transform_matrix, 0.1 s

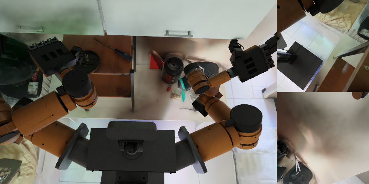R 427 -520 750, 92 1 -38, 0 100 1, 150, tips -94 -46 167, -184 -207 115, -160 -231 111, -38 -91 43, -19 -109 35. L 292 334 719, 1 6 -100, 23 97 7, 3, tips -98 84 138, -81 92 135, -47 91 124, -37 91 42, -19 109 35. Camera -149 -13 1515, 36 -1 -93, 3 -100 2
right matrix: -0.384 -0.003 0.923 0.427 0.007 1.000 0.007 -0.520 -0.923 0.009 -0.384 0.750; gripper: 0.150; thumb: -0.094 -0.046 0.167; index: -0.184 -0.207 0.115; middle: -0.160 -0.231 0.111; ring: -0.038 -0.091 0.043; little: -0.019 -0.109 0.035
left matrix: -0.974 0.226 0.015 0.292 0.226 0.972 0.063 0.334 0.000 0.065 -0.998 0.719; gripper: 0.003; thumb: -0.098 0.084 0.138; index: -0.081 0.092 0.135; middle: -0.047 0.091 0.124; ring: -0.037 0.091 0.042; little: -0.019 0.109 0.035

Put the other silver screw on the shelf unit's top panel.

right index: -0.183 -0.206 0.116; middle: -0.160 -0.230 0.112; ring: -0.038 -0.091 0.042; little: -0.019 -0.109 0.034
left matrix: -0.975 0.221 0.010 0.293 0.222 0.973 0.068 0.335 0.005 0.069 -0.998 0.700; middle: -0.048 0.092 0.124; ring: -0.037 0.091 0.043; little: -0.019 0.109 0.034
